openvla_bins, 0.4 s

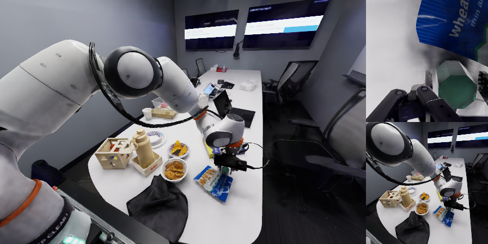R 235 272 702, 5 85 52, -93 -14 33, 52. Camera 641, -5 -85 -52

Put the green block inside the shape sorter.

128 128 128 128 128 128 152
